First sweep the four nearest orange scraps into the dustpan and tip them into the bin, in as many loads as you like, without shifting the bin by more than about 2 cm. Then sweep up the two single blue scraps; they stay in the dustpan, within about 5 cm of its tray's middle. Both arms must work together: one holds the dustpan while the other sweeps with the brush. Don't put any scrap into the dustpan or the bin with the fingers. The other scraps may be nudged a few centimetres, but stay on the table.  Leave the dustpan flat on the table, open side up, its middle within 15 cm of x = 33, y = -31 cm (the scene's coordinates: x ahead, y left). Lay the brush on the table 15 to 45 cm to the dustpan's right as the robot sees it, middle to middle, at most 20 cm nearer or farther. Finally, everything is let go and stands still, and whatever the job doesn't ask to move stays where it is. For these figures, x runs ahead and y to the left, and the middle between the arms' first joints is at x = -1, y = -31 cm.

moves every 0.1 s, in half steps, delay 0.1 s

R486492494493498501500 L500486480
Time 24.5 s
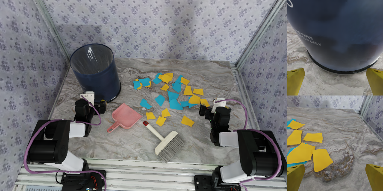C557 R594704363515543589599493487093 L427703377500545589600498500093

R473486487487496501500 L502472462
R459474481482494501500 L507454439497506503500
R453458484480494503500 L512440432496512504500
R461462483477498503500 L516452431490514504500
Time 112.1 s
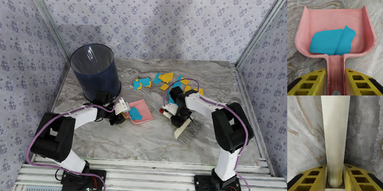C557 R548717348494599489565512575023 L473711357561576522540495409025

R500484508509496497490 L520482509509504486490
R500484508509498497490 L521482510510504487490
R500484508509496497490 L521480510509504486490
R500484508509496497490 L520482509509504486490
R500484508509496497490 L520482509509504486490
R500484508509498497490 L521480510509504486490
R500484508509496497490 L521480510509504486490
R500484508509498497490 L520482509509504486490
R500484508509498497490 L521480510509504486490
R500484508509498497490 L521480510509504486490
R501484507507498499490 L521480510509504486490
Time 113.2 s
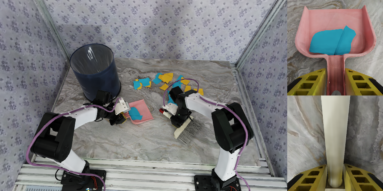C557 R548717348494599490565511575023 L473711357561576523540495409025

R501484507507498499490 L520480509509504486490
R501484507507498499490 L520482509509504486490
R501484507507498499490 L520482509510504487490
R501484507507498499490 L520482509510504487490
R501484507507498499490 L520480509507504487490
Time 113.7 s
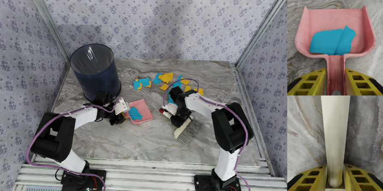C557 R548717348494599490565511575023 L473711357561576523541495409025

R501484507507498499490 L518480507507504487490
R501486507507498499490 L520480506507506487490
R500486506 L520480506507506487490
R499486504 L518480507507506487490
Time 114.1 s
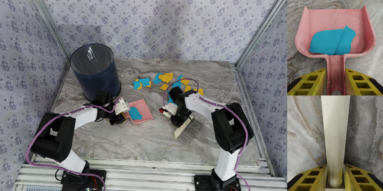C557 R548717348496600491564510576023 L473711357561576523541495409025

R497486503 L520480506507506487490
R499486501 L520480506507506487490
R497486503 L520480506507506487490
R496486501 L520480506507506487490
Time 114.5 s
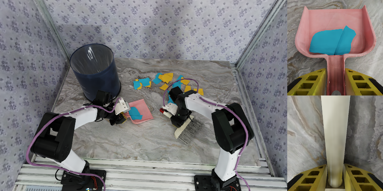C557 R548716348497600492564508576023 L473711357561576523541495409025

R494486503 L520480506507506487490
R494488503 L520480506507506487490
R494486503 L517482506507504490490
R494486503 L513486504504504493490
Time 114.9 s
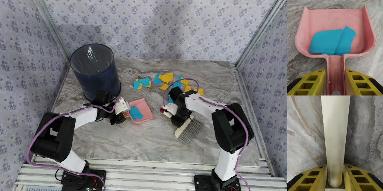C557 R549716348497600492564508576023 L474710358563574524540496408025

R494488503 L510490501503502494490
R494488503 L506492500
R494488503 L506494500
R494488503 L504494499
